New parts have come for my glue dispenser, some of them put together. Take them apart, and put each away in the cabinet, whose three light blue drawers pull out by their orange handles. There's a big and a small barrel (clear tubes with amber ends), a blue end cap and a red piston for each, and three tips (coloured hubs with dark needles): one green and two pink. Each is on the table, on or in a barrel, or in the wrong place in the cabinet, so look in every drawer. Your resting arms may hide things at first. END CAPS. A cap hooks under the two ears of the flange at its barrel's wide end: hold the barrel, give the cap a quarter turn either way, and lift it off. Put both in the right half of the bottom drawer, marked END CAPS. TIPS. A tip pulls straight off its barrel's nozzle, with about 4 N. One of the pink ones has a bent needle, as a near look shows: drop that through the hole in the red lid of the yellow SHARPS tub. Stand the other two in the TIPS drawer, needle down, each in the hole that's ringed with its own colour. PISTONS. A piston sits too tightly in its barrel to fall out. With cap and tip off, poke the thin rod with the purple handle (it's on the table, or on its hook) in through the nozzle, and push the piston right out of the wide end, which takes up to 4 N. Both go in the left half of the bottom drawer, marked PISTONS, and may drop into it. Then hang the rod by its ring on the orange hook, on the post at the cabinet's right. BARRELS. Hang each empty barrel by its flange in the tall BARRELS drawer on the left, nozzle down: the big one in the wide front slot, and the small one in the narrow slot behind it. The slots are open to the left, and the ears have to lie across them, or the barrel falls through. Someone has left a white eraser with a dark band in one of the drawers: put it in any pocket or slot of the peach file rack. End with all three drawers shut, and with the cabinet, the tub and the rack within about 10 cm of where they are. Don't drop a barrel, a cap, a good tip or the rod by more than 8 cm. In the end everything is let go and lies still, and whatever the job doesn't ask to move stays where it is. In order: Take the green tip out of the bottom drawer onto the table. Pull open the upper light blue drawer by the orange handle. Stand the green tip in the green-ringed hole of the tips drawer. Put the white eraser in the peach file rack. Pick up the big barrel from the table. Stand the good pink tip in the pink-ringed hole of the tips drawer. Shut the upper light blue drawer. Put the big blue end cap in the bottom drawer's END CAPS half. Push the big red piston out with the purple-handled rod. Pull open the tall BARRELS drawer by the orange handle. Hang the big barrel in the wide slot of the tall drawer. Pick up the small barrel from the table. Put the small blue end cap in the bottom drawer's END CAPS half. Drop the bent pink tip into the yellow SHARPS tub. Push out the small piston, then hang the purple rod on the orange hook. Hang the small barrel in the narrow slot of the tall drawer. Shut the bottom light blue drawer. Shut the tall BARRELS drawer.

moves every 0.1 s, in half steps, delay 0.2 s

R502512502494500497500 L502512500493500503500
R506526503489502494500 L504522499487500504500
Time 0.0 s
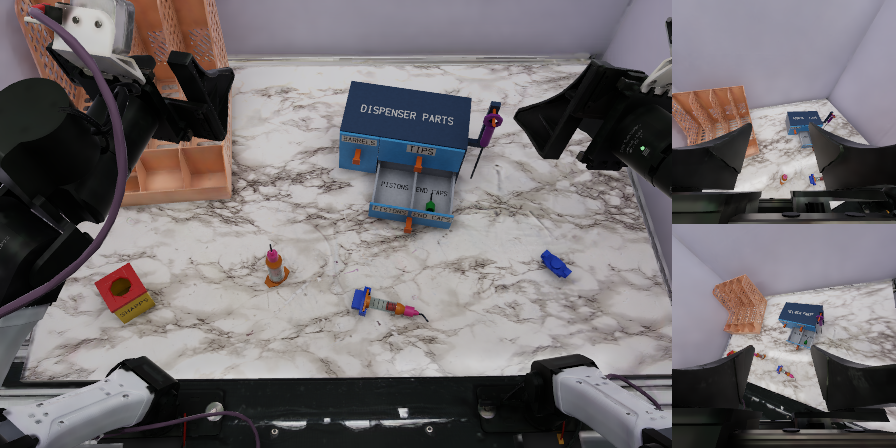C561 R562618355466527590590536523091 L461604360531497595594489469091

R511554508474502486500 L508546499474498508500
R517576511465502480500 L511562496466498511500
R522596514455502475500 L511572492460496512500
R526600512452504470500 L508576489455494513500
R531598507454504469500 L506580487453494513500
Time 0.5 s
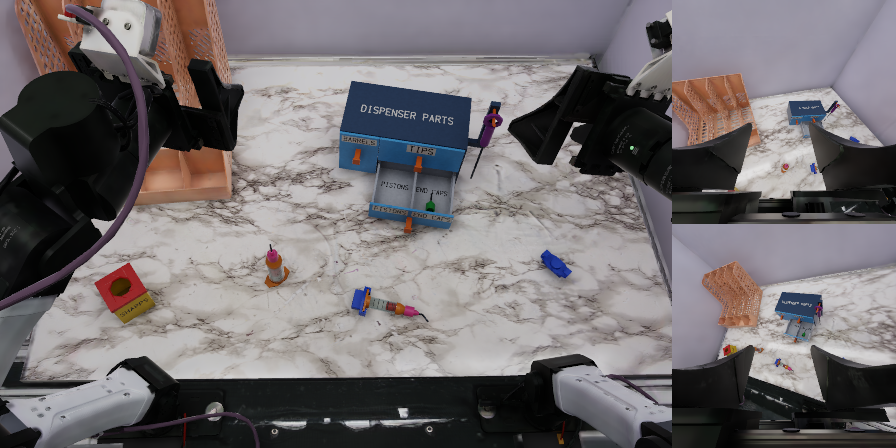C561 R562625356467539586592535519091 L463612361531511594595491470091

R534594503455504467500 L502580486451492513500
R534592501455504467500 L501578482452492511500
R535594499455504467500 L503576482451492513500
R535594499455504467500 L507578483451492513500
R535596499453502466500 L509580481451494513500
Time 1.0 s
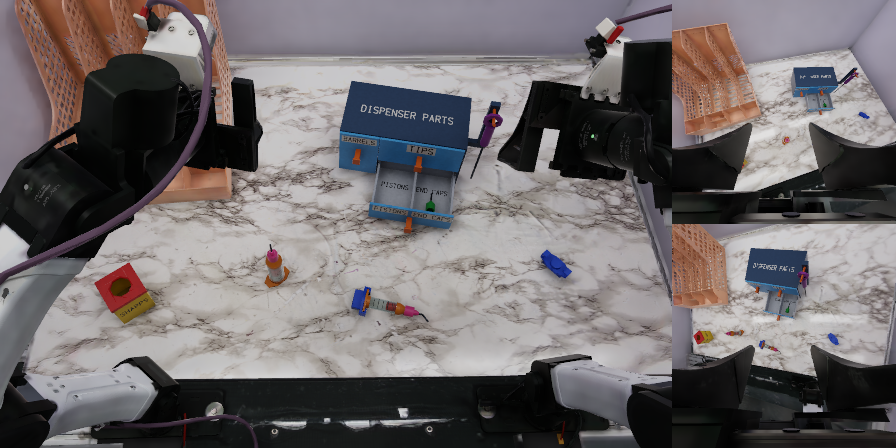C561 R565645360478569569597524507091 L466630361526543587596494474091

R533600499450502468500 L509580479451494513500
R531602497450500468500 L512578478452496511500
R527582494460500471500 L512574478454496509500
R522560489469498477500 L511566480456496507500
R518534489480498483500 L509546481467496505500
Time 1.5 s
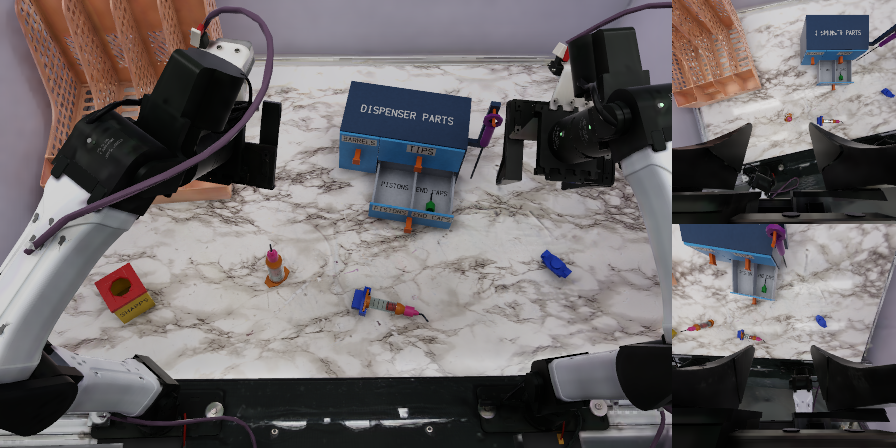C561 R570662363492588546600509499091 L468647360516570570598499479091

R514518488488498488500 L509536483471496504500
R510510487491496491500 L504526486478496501500
R508508487493496493500 L504520488480496501500
R508508489493496493500 L504518490482496499500
R508508489493496493500 L503514492484496499500
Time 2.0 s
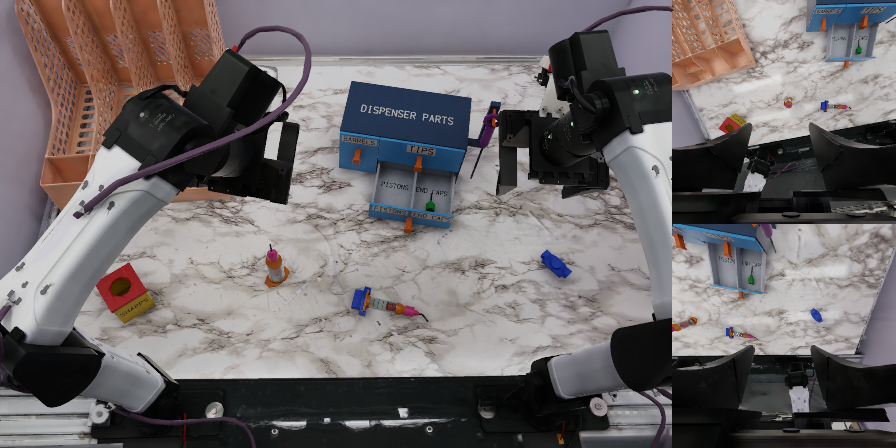C561 R572667363497592538600504498091 L471659358510584553598502479091

R506508489495498493500 L503506492490496498500
R503506492495498495500 L501504494490496498500
R501504494 L503504494490494498500
L503508494490494500500
L503508496490496500500
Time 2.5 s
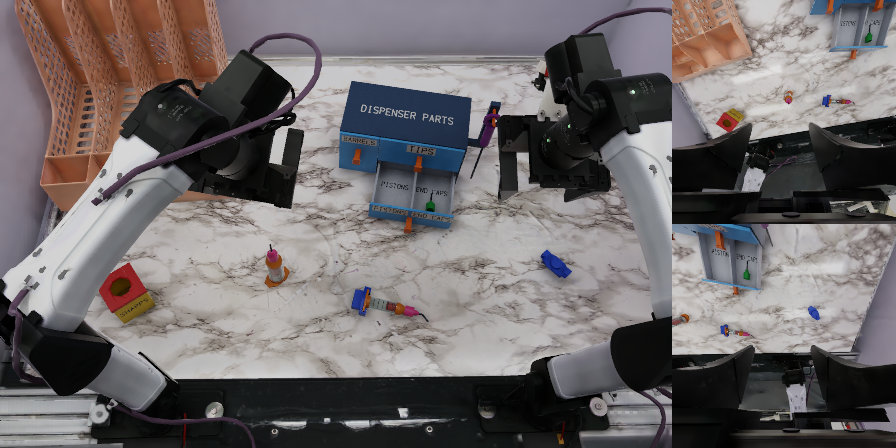C561 R572669361500593536600501499091 L471663357508588546598502479091

L501500496492496499500
L501494496496496497500
L499490496
L499488496
L499490496
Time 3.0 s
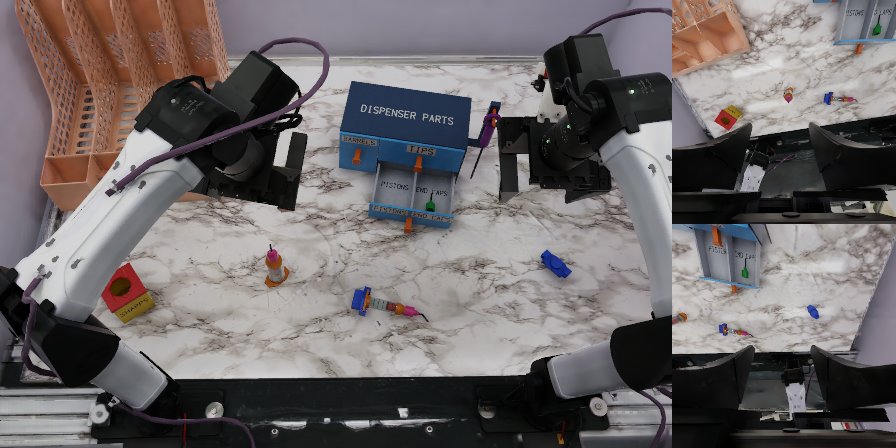C561 R573669361500594535600500500091 L472666357506591542598503479091

L500490498
L500494498
L498496498
hold
hold
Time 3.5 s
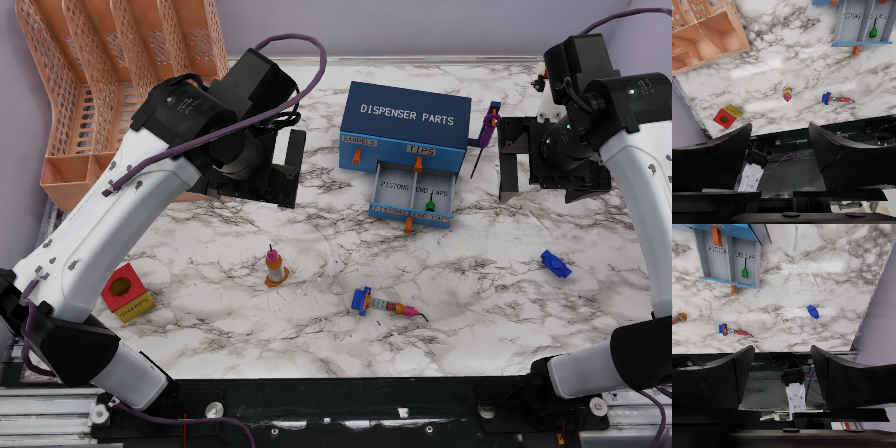C561 R573669361500594535600500500091 L472664357507590542598502481091

hold
hold
hold
R488506512504502501460
R478514523504504501460
R461532540506508501460
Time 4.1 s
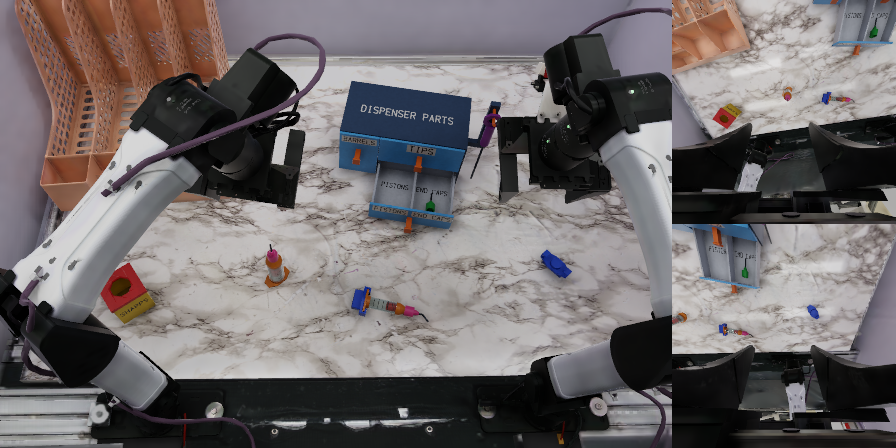C561 R573669361500594535600500500086 L471664357506591542598502482091

R455550554506514499478
R457556556506516499482
R458562558506518499492
R460562561510518500500
R460562559510518500500
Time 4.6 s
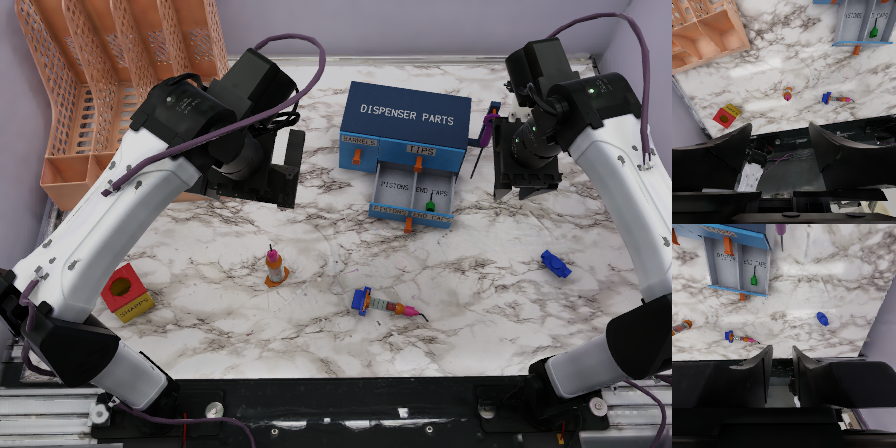C561 R565675367501593536600500498032 L471664357506591542598502482091

R461568557510516500500
R460570559512516500500
R465566553512516500500
R465570553512516500500
R465572553512516500500
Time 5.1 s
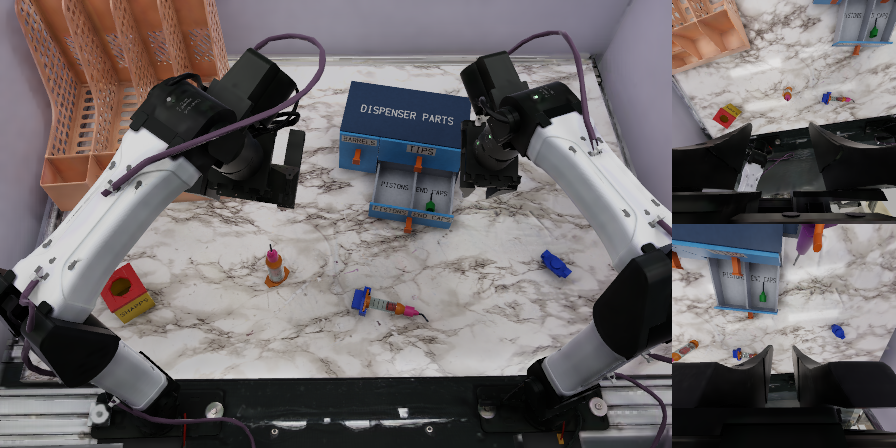C561 R556687375504593537600499492032 L471664357506591542598502482091

R477554541510514500500
R478556539508512499500
R482550536508512499500
R485544530508510499500
R488546524506510499500
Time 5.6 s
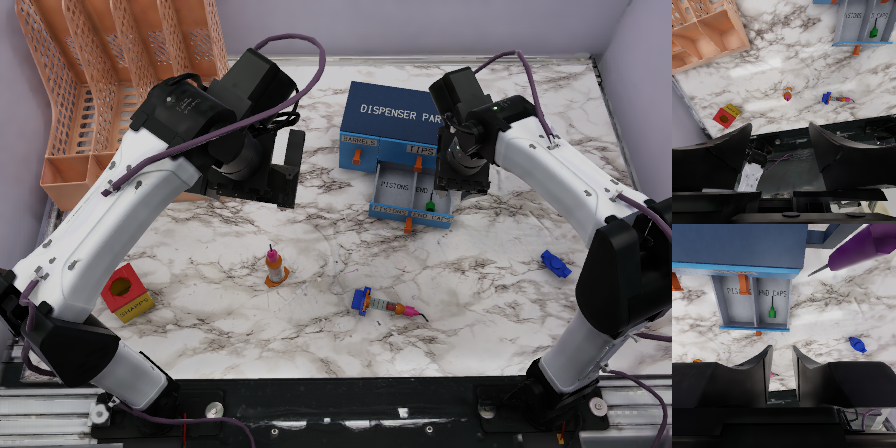C561 R550698381505591540599500487032 L471664357506591542598502482091

R491542521506508499500
R493538521506508499500
R493536517505508497500
R496532514505506497500
R498524510503506496500
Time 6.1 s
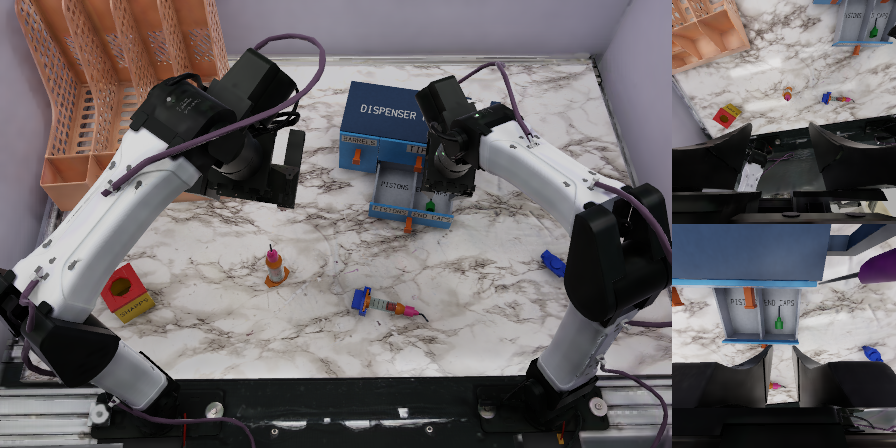C561 R547705385506591542599501484032 L471664357506591542598502482091

R501522508502506498500
R501524508502506498500
R501526508502506498500
R499526508503506496500
R501524504503504496500
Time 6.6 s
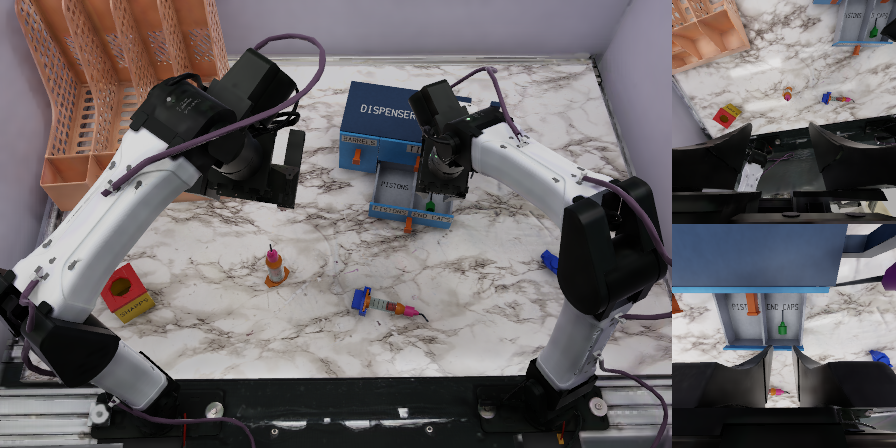C561 R546708387507590543599501483032 L471664357506591542598502482091

R504518503
R508514501
R508512501
R508510501
R508510499
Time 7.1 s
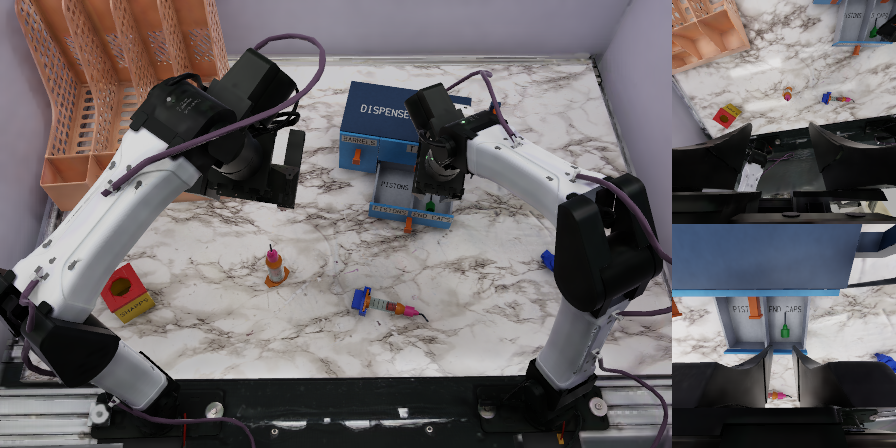C561 R545710388507590543598501483032 L471664357506591542598502482091

R508510499
R506506501
R504502501
hold
hold
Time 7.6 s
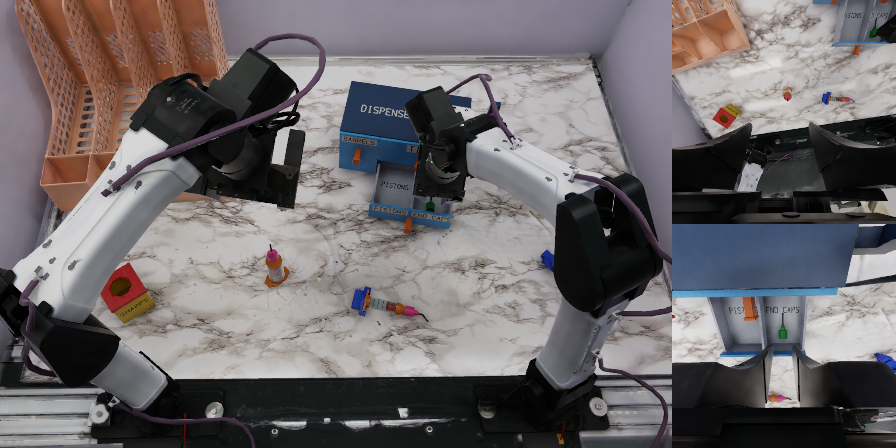C561 R545711387509590544598500481032 L471664357506591542598502482091

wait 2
R502514502
R501524506
R503536509
R502538510
R500532510
R498524512504498503500
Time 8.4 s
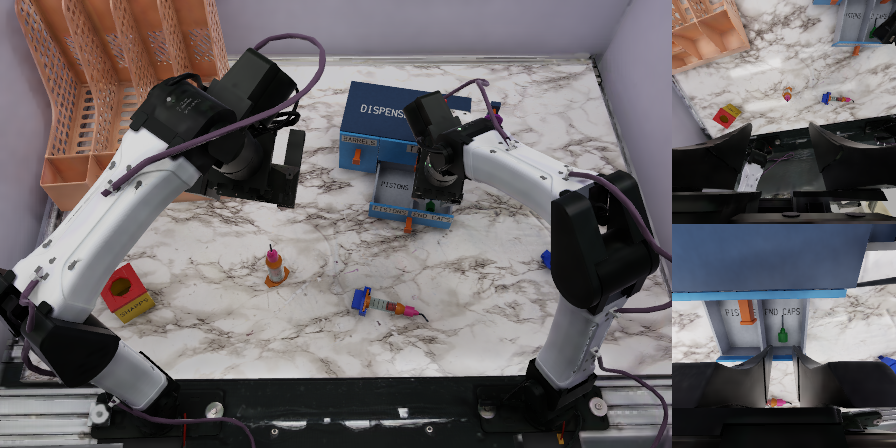C561 R546715388509590543598499481032 L471664357507591542598502482091

R498518512
R500514510
R500514510
R501516508
R503518507
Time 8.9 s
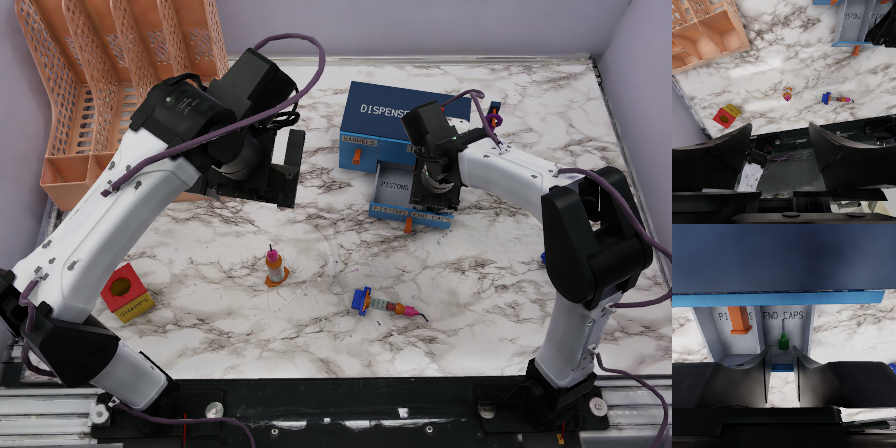C561 R545719388509589544598500481032 L471664357507590542598501482091

R503512507
R503506507
R503500507
R503500505
R503500505
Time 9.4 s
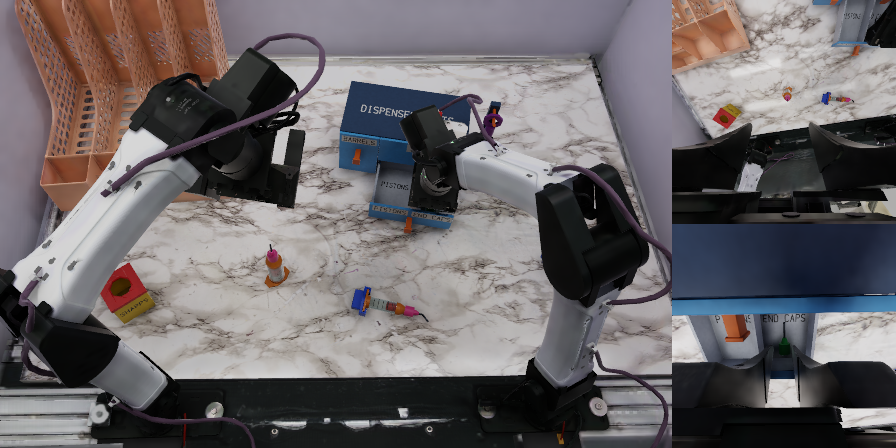C561 R545722389509589544598500481032 L471664357507590542598501482091

R504500503
hold
hold
hold
hold
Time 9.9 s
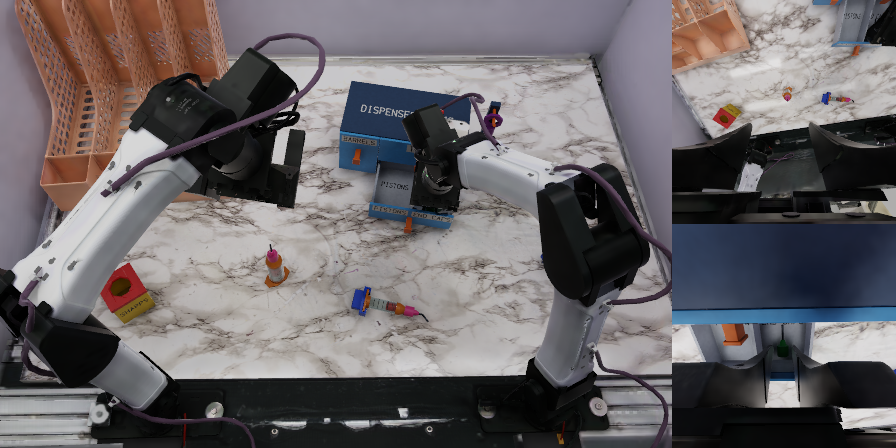C561 R546722390509589545598500481032 L471664357507590542598501482091

hold
hold
R500498500
hold
R502498498
